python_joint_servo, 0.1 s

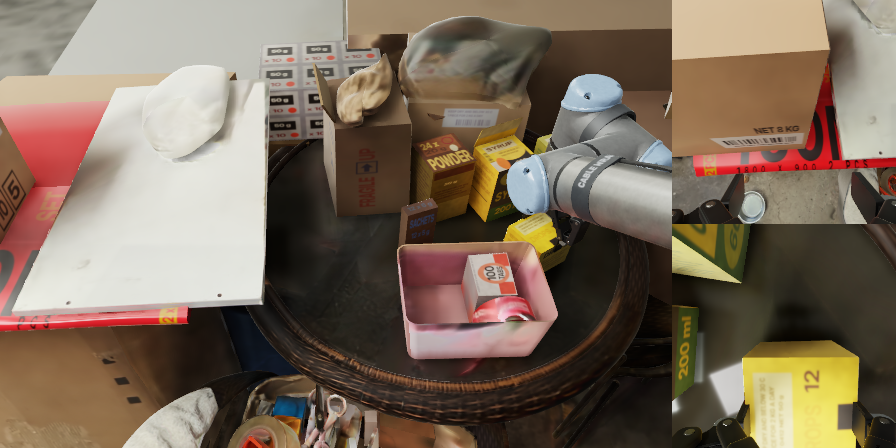R joints -69 -127 -82 -60 90 79, 700 -348 71, 1 1 -100, -85 -52 -1, 76. L joints -44 -52 -110 -85 71 41, 371 546 452, 49 4 -87, 2 -100 -3, 88. Camera -4 7 848, 69 2 -73, 1 -100 -2
right.servo_j([-1.198, -2.217, -1.437, -1.049, 1.577, 1.387])
right.gripper.move(0.076)
left.servo_j([-0.769, -0.915, -1.917, -1.484, 1.241, 0.722])
left.gripper.move(0.088)

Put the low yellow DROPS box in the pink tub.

right.servo_j([-1.198, -2.133, -1.339, -1.227, 1.577, 1.387])
right.gripper.move(0.035)
